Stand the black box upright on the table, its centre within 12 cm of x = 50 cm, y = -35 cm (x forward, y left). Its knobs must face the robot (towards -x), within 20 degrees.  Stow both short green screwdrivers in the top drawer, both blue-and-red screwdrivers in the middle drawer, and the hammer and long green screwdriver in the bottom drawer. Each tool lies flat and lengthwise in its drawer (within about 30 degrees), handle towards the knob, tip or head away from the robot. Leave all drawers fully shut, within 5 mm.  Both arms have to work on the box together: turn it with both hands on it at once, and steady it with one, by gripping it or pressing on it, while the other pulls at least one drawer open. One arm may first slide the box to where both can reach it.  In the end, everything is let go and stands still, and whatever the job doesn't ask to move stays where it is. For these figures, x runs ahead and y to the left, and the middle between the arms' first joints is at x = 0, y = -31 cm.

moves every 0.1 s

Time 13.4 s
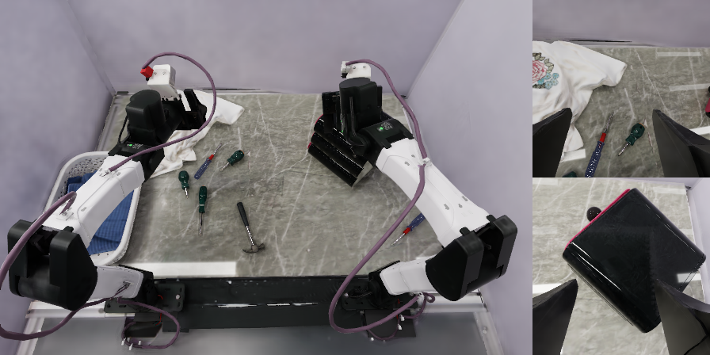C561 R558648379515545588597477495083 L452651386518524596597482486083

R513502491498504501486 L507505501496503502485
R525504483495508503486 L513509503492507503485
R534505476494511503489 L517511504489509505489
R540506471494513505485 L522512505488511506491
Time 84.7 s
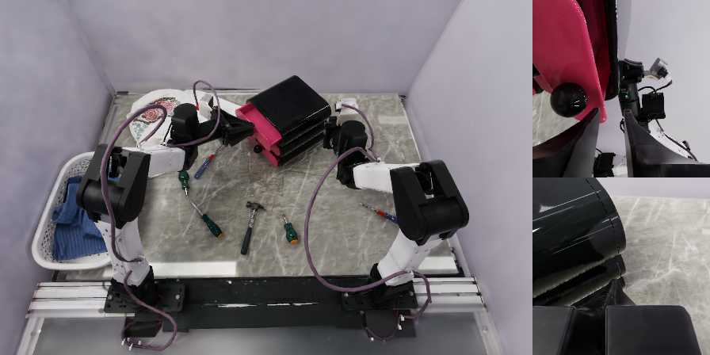C561 R554685398489522597599499512000 L493670387584513553513401504026

R499502499 L465473553499497499484
R499502500 L467494552496498500485
L470510552493499501489
L470522554491499501488
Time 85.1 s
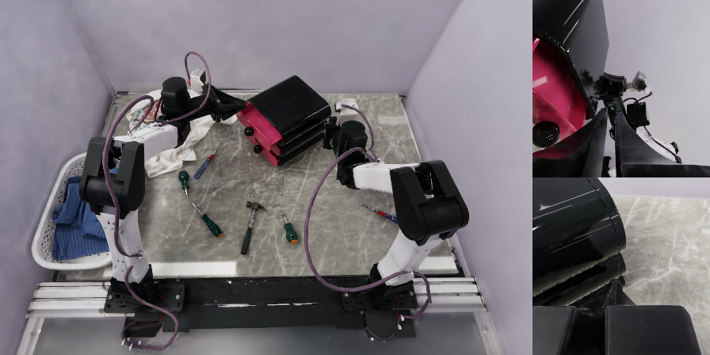C561 R553685398489523597599499512000 L488663400585511551513401500009

L470523554492499501489
L470520552494499500494
L473522552495499500500
L475526552494499500500
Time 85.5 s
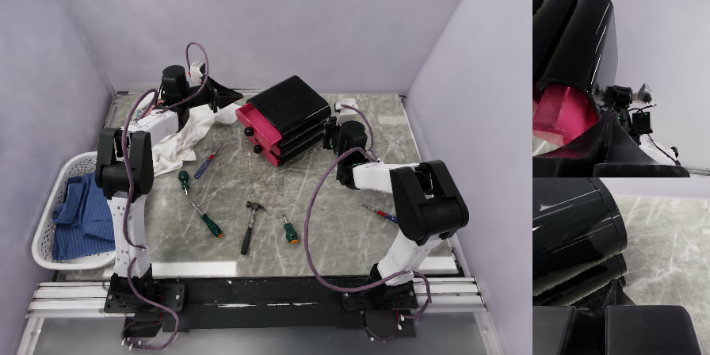C561 R553685398488522597599499512000 L485667413587513548514401502000

L477527550494499500500
L487532545494499500500
L493533538494498500500
L497532533494498500500
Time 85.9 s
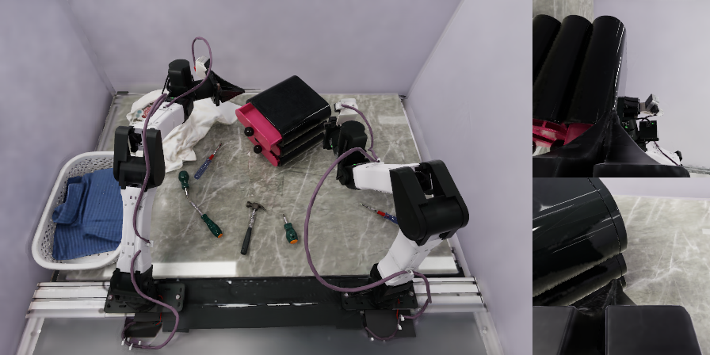C561 R553685398488522597599499512000 L486674424588514545514401502000

L495526527494497500500
R500501500 L500519518495497500500
L503514510495497500500
R500500500 L504511508497497500500
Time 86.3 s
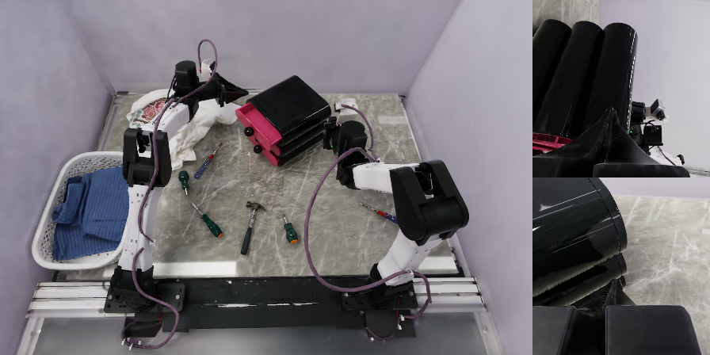C561 R553685398488522597599499512000 L489678426589515542515401504000

L502510509497497500500
L498510512497496500500
L495511514497495500500
L494512514497494500500
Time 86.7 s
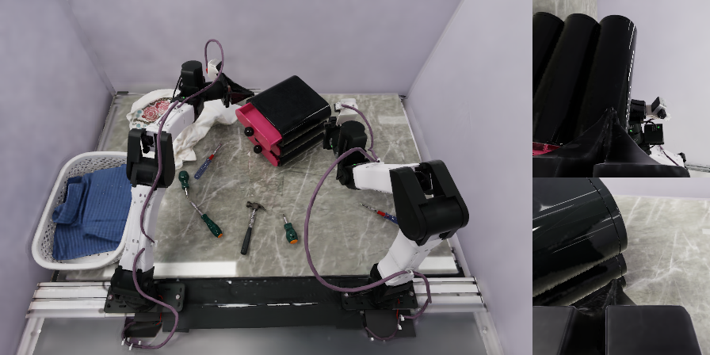C561 R553685398488522597599499512000 L493677424590515540515401503000

L495514513497494500500
L495514514497494500500
L493514514497494500500
L493513513497494500500
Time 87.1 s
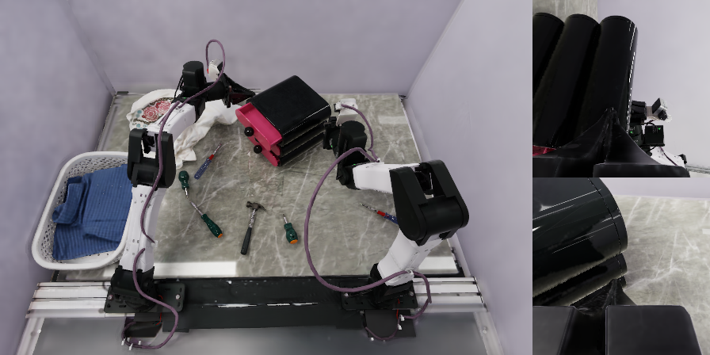C561 R553685398488522597599499512000 L494678425590515540515401503000

L492513513497495500500
L492513513497495500500
L492513513497495500500
L492513512497495500500
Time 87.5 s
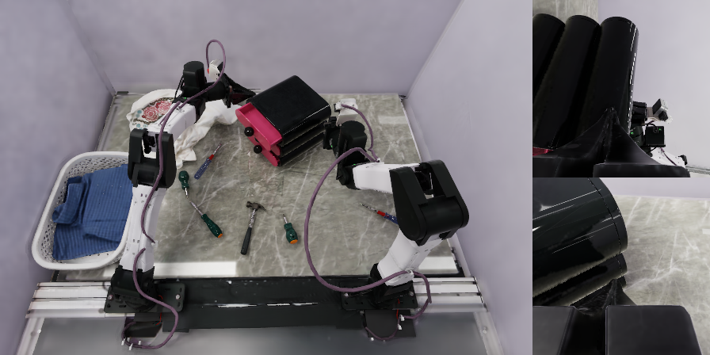C561 R553685398488522597599499512000 L494678425590515541515401503000

L492512511497495500500
L492507509497496500500
L492499507498496499500
L493494506499497499500
